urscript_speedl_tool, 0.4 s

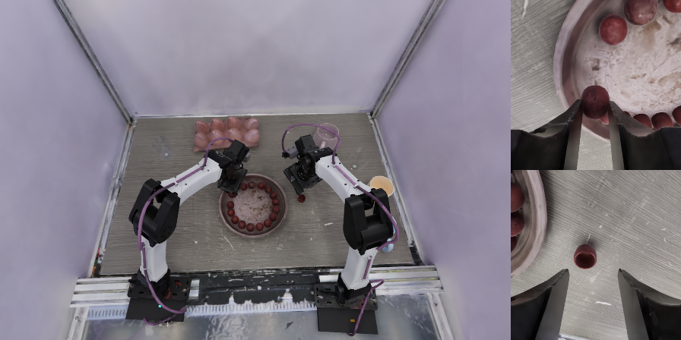R 185 923 462, -11 97 23, 84 -3 54, 55. L -85 932 452, 12 96 25, 92 -2 -38, 28. Camera 1002, 0 86 50, 100 0 0

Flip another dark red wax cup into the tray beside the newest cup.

speedl(in_tool([0.000, 0.000, 0.000, 0.00, 0.00, 0.00]), a=5) # right
rq_move(96) # right
speedl(in_tool([-0.001, 0.000, 0.000, 0.00, 0.01, 0.01]), a=5) # left
rq_move(189) # left
